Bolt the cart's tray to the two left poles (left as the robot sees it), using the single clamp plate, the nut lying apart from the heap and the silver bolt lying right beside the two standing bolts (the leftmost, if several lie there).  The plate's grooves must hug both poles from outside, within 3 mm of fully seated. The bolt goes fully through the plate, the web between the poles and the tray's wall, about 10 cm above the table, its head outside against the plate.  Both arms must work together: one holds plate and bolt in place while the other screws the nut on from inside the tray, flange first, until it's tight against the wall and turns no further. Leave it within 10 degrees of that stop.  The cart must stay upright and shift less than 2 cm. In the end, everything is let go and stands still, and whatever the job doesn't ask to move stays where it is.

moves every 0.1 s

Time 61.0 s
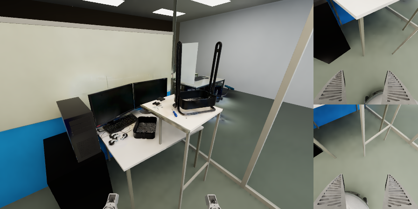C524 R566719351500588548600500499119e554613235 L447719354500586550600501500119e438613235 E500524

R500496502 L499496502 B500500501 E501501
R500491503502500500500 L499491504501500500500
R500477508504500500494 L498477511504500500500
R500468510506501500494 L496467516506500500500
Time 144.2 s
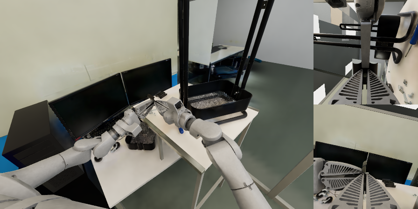C535 R488602392443510582578477558007e551613241 L486602397572479566524597505010e390572280 E513536

R500500500500500500509
R500500500
hold
hold
R500500500500500500521
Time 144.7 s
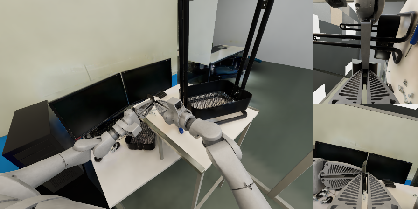C535 R488602392443510582578477558016e551613241 L486602397572479566524597505010e390572280 E513536

R500500500500500500521
R500500500500500500511
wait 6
R501500498
R502500496
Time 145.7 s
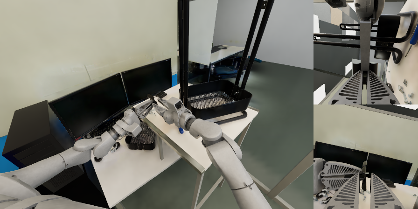C535 R488602392443510582578477558031e551613240 L486602397572479566524597505010e390572280 E513536

R505500493
R507501490
R509502486
R511503483
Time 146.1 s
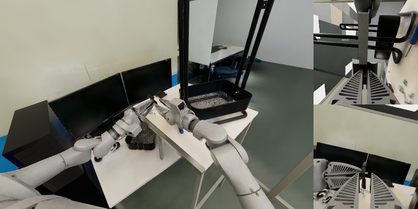C535 R491600388443509582579476557031e552614237 L486602397572479566524597505010e390572280 E513536

R512504483
R511504483
R506504489
R502504495
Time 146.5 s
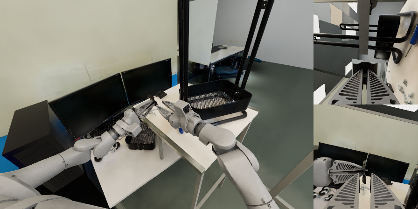C535 R494600383443509582579476557031e554614232 L486602397572479566524597505010e390572280 E513536

R501504498
R501504499
R501504499
R500503499
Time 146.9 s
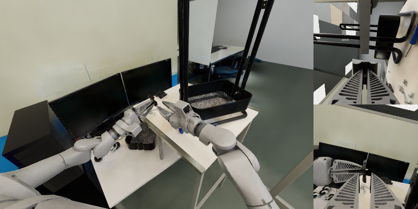C535 R494601383443510582578477557031e554614232 L486602397572479566524597505010e390572279 E513536

hold
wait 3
B501502506
B501504512
B502507517
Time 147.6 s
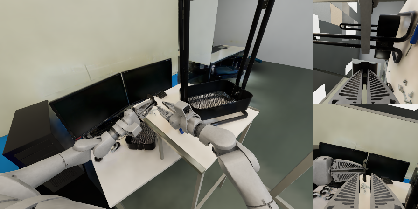C535 R494601383443510581578477558031e554614232 L485602397572479566524597505010e390572279 E513536

B503508519
B504510520
B504510520
B504510520
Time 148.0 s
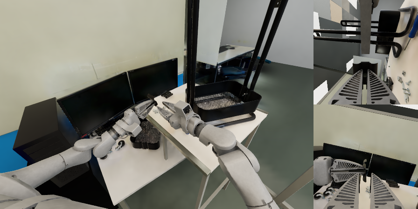C535 R493601383443510581578477558031e554614232 L485602397572479566524597505010e390572279 E513536

B504510519
B504510519
B504510520
B504510520
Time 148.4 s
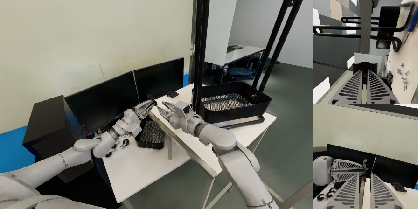C536 R493596388443510581578477558031e554609237 L485597402572479566524597505010e390567284 E513536

B504510520
B504510520
B504510519
B504510519
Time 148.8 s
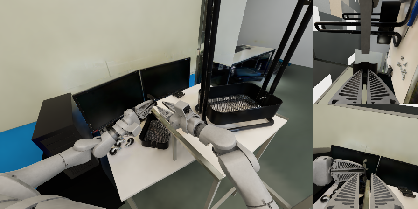C535 R492600387442510581578477558031e553613237 L483601401571479567524597505010e389571283 E513536

B504510519
B505510520
B505510520
B505510520
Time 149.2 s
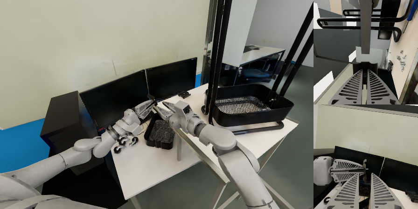C535 R495599382442510581578477558031e556612232 L486600396572479567524597505010e392570278 E513536

B504510520
B504510520
B503508514
B503506508
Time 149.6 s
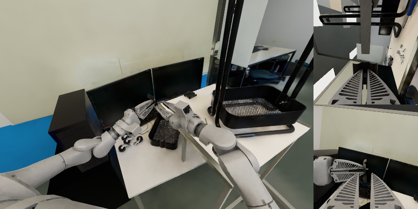C536 R493596381443510582579477557031e553609229 L485597395572479566524597505010e389567278 E513536

hold
hold
hold
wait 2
R503500497499501500500 L502500500
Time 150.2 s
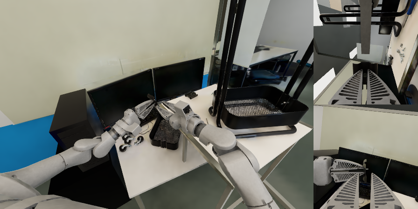C536 R494596380444510582579477557031e553609228 L485597395572479566524597505010e389567278 E513536

R506500495 L503500500499501499500
R514501487498504502500 L506500499495503497500
R521502481496506503500 L508500499492504496500
R527504473495508505500 L511500499489506495500
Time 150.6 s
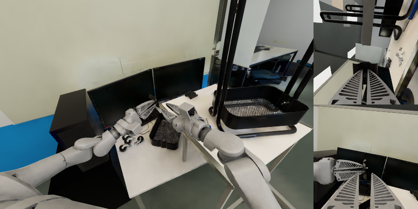C536 R500595374448511585583482553031e552609220 L488598394574482564528596495010e389567279 E513536

R532504468494509505500 L513500498487507493500
R532506465493509505500 L514498498487507493500
R532504465494510505500 L514499499487507494500
R533505465494510506500 L514498499487507494500
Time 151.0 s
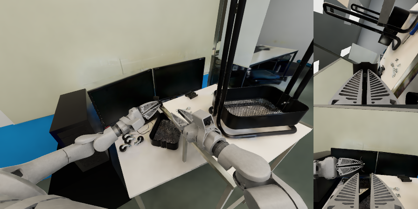C536 R512596361459514590590492542031e548605203 L494599394579488560535590473010e390566281 E513536

R534506466493510506500 L513497499487507493500
R535509469493510504500 L514497498487507493500
R536511472494510502500 L514497499488507493500
R538514475495510501500 L514497499488507493500
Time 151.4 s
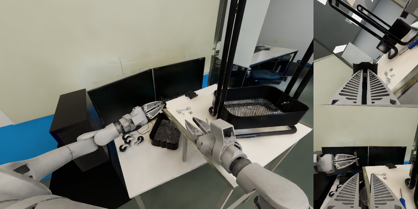C536 R527599349471520594596499530031e544598187 L499600393584492554539578452010e392567285 E513536

R539514477495510500500 L514497500487507493500
R539513478495510500496 L514496499487507493500
R540513479495510499500 L514496499488506493500
R540513479496510499495 L514497499488506493500
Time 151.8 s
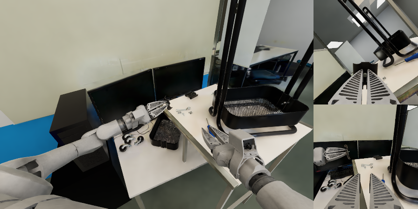C536 R543604340485527595599500516026e541590176 L505600392588494547540563434010e395568289 E513536

R540513479496510499500 L514498500487507493500
R540513479496510500500 L513498501487506494500
R540512479496510500500 L513498501488506494500
R538515486495510499500 L514499499487507493500
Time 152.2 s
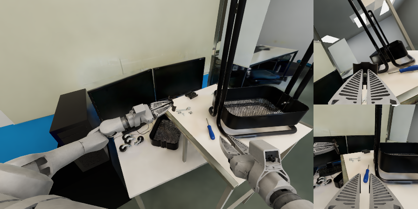C536 R559610332498532595600500502025e537583171 L511601391592494540538545419010e398569293 E513536

R537517493495511499500 L514499501487506493500
R535522506494511500500 L514498501487506494500
R533525517494511500500 L514499500487507493500
R525521521496509500500 L514499500487506493500
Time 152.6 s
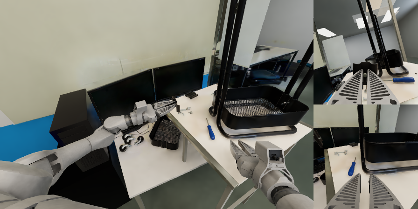C536 R571619334511541591599500488025e534587177 L516601390594492532533524409010e403571296 E513536

R517518520497506500500 L514500501486506493500
R511517517499503500500 L515500500487507494500
R507515514500502499500 L516500500488506495500
R505511510 L519500499492505497500
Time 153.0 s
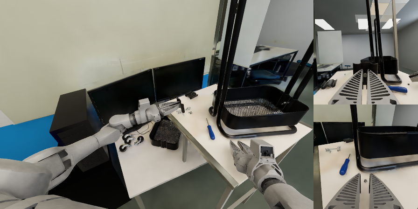C536 R575627340515543589599500483025e533593185 L523602389596491525525505403010e408573300 E513536

R503507509 L522502498495505499500
R503504507 L525502498497504500500
R503502505e507504502 L526502498499504501500e515507507
R503500503e508503500 L527504498500504501500e516507508
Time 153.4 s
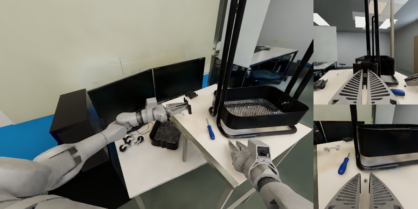C536 R575630341515543589599500483025e534594186 L533604388598493519519502402010e413575303 E513536

R503499503 L528504498499504501500
R502498503 L523503497499503501500
R502497502 L516500499500502501500
R502498502 L511501500
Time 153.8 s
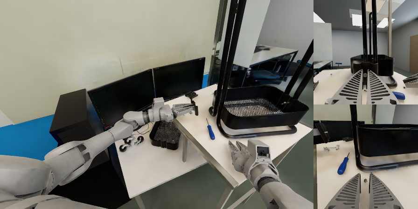C536 R575630342516543589599499483025e535594186 L541605386599494515515501401010e418576306 E513536

R502498502 L507500501
R502498502 L504501501
L503501500500501500500
hold
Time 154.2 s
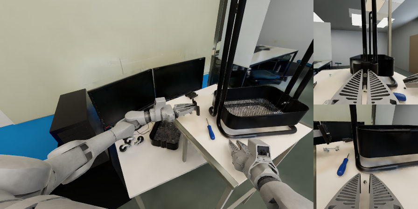C536 R576629342516543589599499483025e535594187 L543605387599494514515501401010e419576307 E513536

hold
hold
hold
L504501500500501501500
L509502499
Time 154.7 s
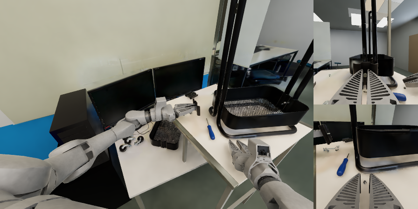C536 R576629342516542589599499483025e535594187 L544606386599495514514501401010e420576308 E513536

L513502499500502502500
L514503499499502503500
L514501500499502503500
L511501499
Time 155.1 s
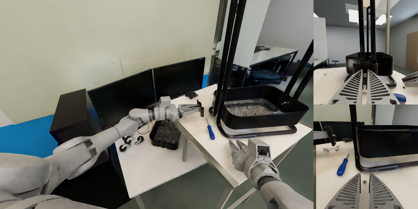C536 R576629342516542589599499483025e535594187 L549607385599499511511501401010e423575310 E513536

L511501500500501501500
L511502500500502502500
L511502500
L511501499500501501500
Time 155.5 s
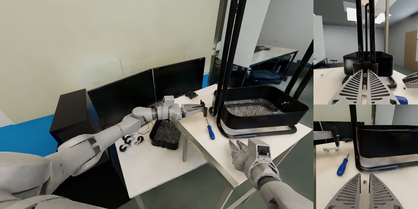C536 R576629342516542589599499483025e535594187 L553608385600500508508501400010e425574311 E513536

L507502499
L505501501499501501500
L506502502499501502500
L508501500
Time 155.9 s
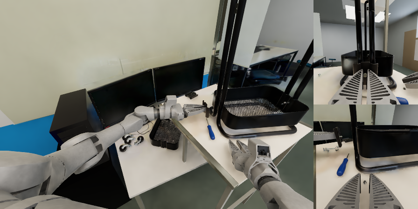C536 R576629342516542589599499483025e535594187 L556608384600502507507501400010e427574313 E513536

L507500500500501501500
L506501500
L506501501500501501500
L506502500
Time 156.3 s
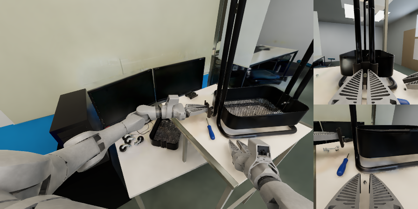C536 R576629342516542589599499483025e535594187 L558609384600503506506501400010e429573314 E513536

L505500500500501501500
L504501500
L503501500500501501500
L503502500
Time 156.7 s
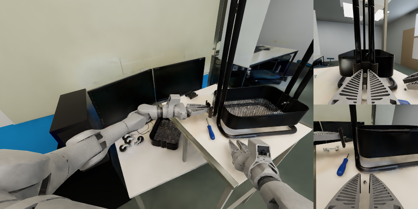C536 R576629342516542589599499483025e535594187 L560609384600504505505501400010e430573315 E513536

L503501500
L504501500500501500500
L503501500
L503499500500501501500
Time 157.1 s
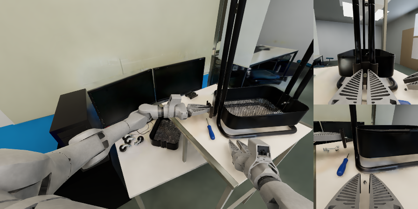C536 R576629342516542589599499483025e535594187 L561609384600505504504501400010e432573315 E513536

L503499500
L503500500
L502501499
L502501500
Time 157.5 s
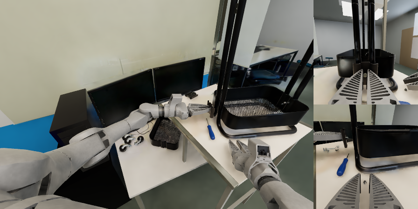C536 R576629342516542589599499483025e535594187 L562609384600505503503501400010e432572316 E513536

L503501500
L503501500500501501500
L503501500
L502500501
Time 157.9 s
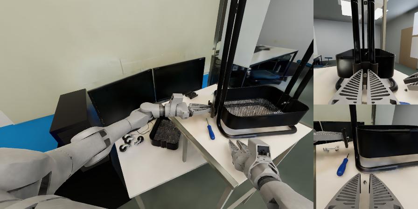C536 R576629342516542589599499483025e535594187 L563609384600506502502501400010e433572316 E513536

hold
hold
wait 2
L502501500
L504501500499501501500
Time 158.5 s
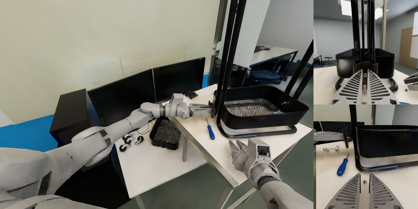C536 R576629342516542589599499483025e535594187 L563610384600506502502501400010e434572317 E513536

L504500500
L504499501
L504499500
L504500500
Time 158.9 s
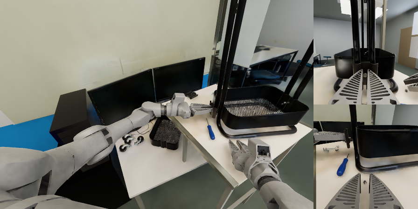C536 R576629342516542589599499483025e535594187 L565610384600507501501500400010e435571317 E513536

L502500501
L502499501
L503499501
L503499501
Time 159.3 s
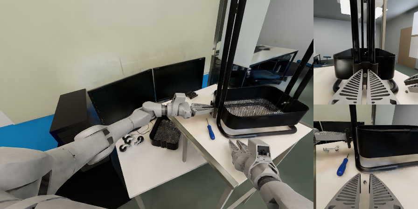C536 R576629342516542589599499483025e535594187 L566610384600507501501500400010e436571317 E513536

L503500501
L502500502
L503500502
L503499502
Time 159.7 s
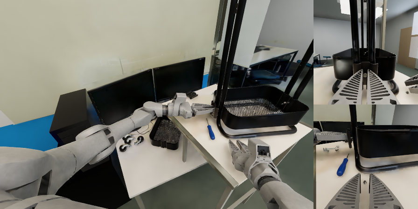C536 R576629342516542589599499483025e535594187 L567610384600507501501500400010e437571318 E513536

L503499502
L502499501
L502500501
L502500501
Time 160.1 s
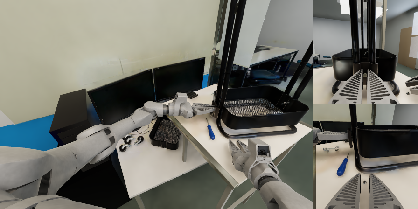C536 R576629342516542589599499483025e535594187 L568610384600507501501500400010e437571318 E513536

L502500501
hold
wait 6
L501500501
L501500502
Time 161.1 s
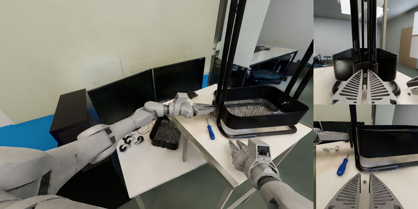C536 R576629342516542589599499483025e535594187 L568610385600507502502500400010e438571318 E513536

L501499501
L502499500
L502499499
L501499499
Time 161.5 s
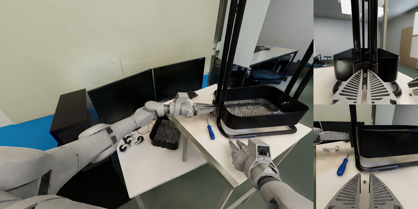C536 R576629342516542589599499483025e535594187 L569610385600507502502500400010e439571318 E513536

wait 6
L501500499
L501500498
L502499497
hold
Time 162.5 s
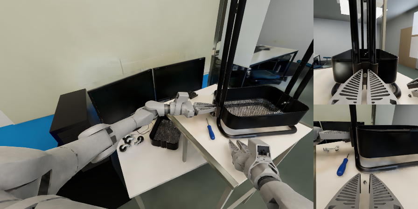C536 R576629342516542589599499483025e535594187 L569609384600507501501501400010e439571318 E513536

L500502499
L501503499
L501503500
L501503500
L501502499
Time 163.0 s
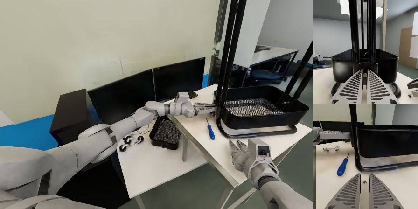C536 R576629342516542589599499483025e535594187 L570609384600507501501501400010e438571318 E513536

hold
hold
hold
hold
hold
hold
hold
L499501500
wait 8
L501500501
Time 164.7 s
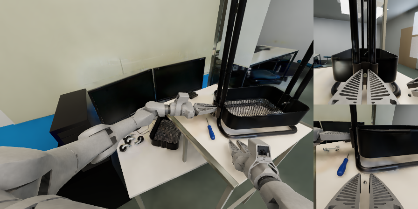C536 R576629342516542589599499483025e535594187 L570610384600507501501500400010e439571318 E513536

hold
L502499500
L502498500
L501498500
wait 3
L500498501
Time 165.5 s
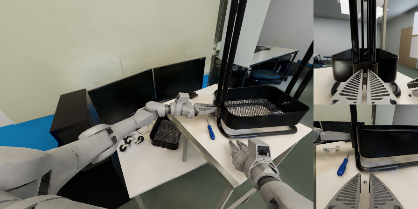C536 R576629342516542589599499483025e535594187 L570609384600507501501500400010e439571318 E513536

hold
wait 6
L500500501
L501500501
L501501500
